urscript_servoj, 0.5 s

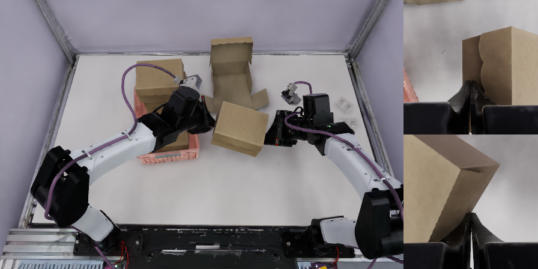R joints 8 74 47 -24 -34 16, 283 -157 138, 44 63 -63, 26 -77 -59, 1. L joints -41 89 63 -10 -3 -41, 325 1 170, 64 -50 -58, -19 -84 51, 0. Camera -175 11 956, 50 2 -87, 1 -100 -2
servoj([0.1439, 1.2849, 0.8280, -0.4109, -0.5909, 0.2769]) # right
rq_move(251) # right
servoj([-0.7223, 1.5446, 1.1022, -0.1778, -0.0541, -0.7077]) # left
rq_move(254) # left

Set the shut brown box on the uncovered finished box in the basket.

servoj([0.4615, 1.3311, 0.9533, -0.2750, -0.3688, 0.5317]) # right
rq_move(246) # right
servoj([-0.5196, 1.2870, 0.9341, -0.2611, 0.2398, -0.6024]) # left
rq_move(247) # left
